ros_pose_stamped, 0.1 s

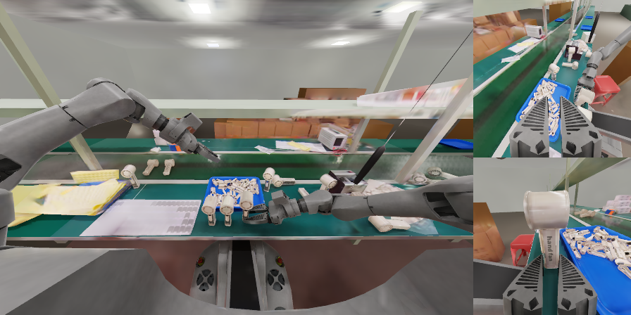R 170 -23 44, 9 91 -40, 99 -11 -3, 39. L 283 120 299, 26 -66 -71, -92 -38 1, 28. Base. Camera -238 27 601, 87 0 -50, 0 -100 0
right_pose: {position: {x: 0.1703, y: -0.0233, z: 0.0435}, orientation: {x: -0.628, y: -0.552, z: -0.401, w: 0.375}}
right_gripper: {position: 0.0390}
left_pose: {position: {x: 0.2835, y: 0.1198, z: 0.2991}, orientation: {x: 0.769, y: -0.512, z: 0.316, w: 0.217}}
left_gripper: {position: 0.0284}
base: {forward: 0.0000, left: 0.0000, turn_left: 0.000}

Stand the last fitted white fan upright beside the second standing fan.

right_pose: {position: {x: 0.1659, y: -0.0171, z: 0.0273}, orientation: {x: -0.628, y: -0.552, z: -0.399, w: 0.377}}
right_gripper: {position: 0.0000}
left_pose: {position: {x: 0.2834, y: 0.1200, z: 0.2991}, orientation: {x: 0.769, y: -0.512, z: 0.316, w: 0.217}}
left_gripper: {position: 0.0300}
base: {forward: -0.0002, left: -0.0001, turn_left: 0.000}
